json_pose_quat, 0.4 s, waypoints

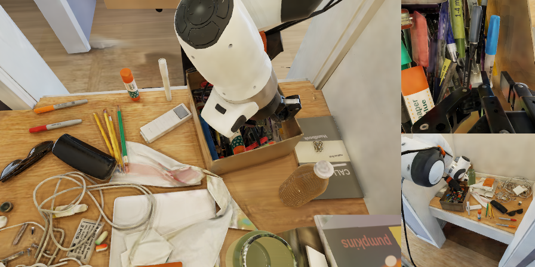R 661 199 82, -12 46 -88, 3 89 46, 21. Camera 928 43 553, -45 0 -89, -1 100 0
{"arm": {"position": [0.661, 0.199, 0.082], "rotation": [0.061, -0.002, -0.970, -0.237], "gripper": 0.021}}

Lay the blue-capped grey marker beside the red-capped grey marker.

{"arm": {"position": [0.666, 0.213, 0.050], "rotation": [0.049, 0.003, -0.972, -0.228], "gripper": 0.022}}
